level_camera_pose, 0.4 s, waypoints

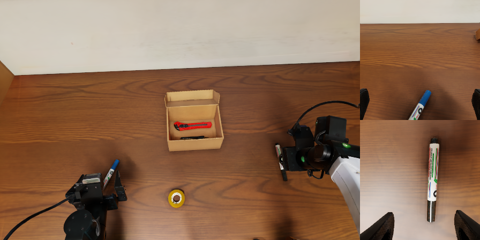R 333 689 246, -5 95 31, 100 3 7, 53. L -246 643 181, -15 27 95, 99 8 13, 93. Camera 792, -2 87 49, 100 2 0
R583672311495595531600503507053 L438661295485527595599508513093

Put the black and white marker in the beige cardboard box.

R586672310500594533600500499054
